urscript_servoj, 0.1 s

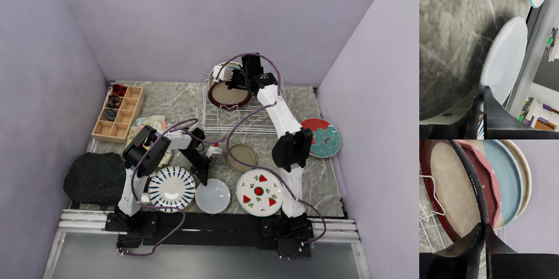R joints 20 130 131 -43 -12 -69, 571 -93 231, 62 45 -64, 75 -10 65, 8. L joints -35 124 71 -43 57 17, 180 21 19, -53 -65 -54, -46 -32 83, 7. Camera -126 11 985, 47 0 -88, 3 -100 2
servoj([0.3453, 2.2718, 2.2854, -0.7481, -0.2161, -1.1983]) # right
rq_move(233) # right
servoj([-0.6125, 2.1722, 1.2328, -0.7540, 0.9952, 0.2925]) # left
rq_move(233) # left

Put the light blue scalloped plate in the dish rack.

servoj([0.3371, 2.3233, 2.3117, -0.7863, -0.2434, -1.1930]) # right
rq_move(255) # right
servoj([-0.6305, 2.1911, 1.2186, -0.7310, 0.9445, 0.3066]) # left
rq_move(255) # left
